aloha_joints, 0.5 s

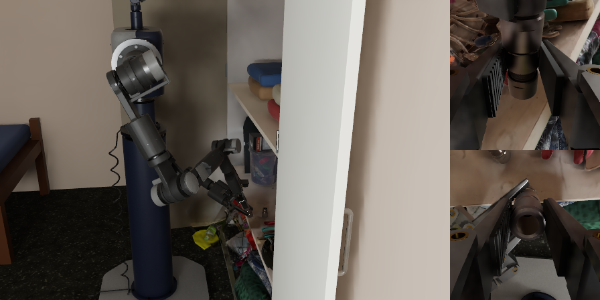R joints 117 -78 28 91 -163 66 67, 405 -96 116, 39 29 -87, -2 -95 -32, 25. L joints 83 103 112 36 -140 -26 9, 422 -80 72, 68 -67 -29, -71 -51 -48, 24. Camera 80 -1768 977, 13 93 -34, 99 -14 0
[1.444, 1.803, 1.952, 0.630, -2.440, -0.460, 0.157, 0.33, 2.035, -1.362, 0.483, 1.581, -2.852, 1.159, 1.177, 0.34]

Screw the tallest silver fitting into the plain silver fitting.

[1.447, 1.807, 1.951, 0.637, -2.439, -0.447, 0.147, 0.11, 1.993, -1.387, 0.542, 1.576, -2.875, 1.173, 1.634, 0.09]
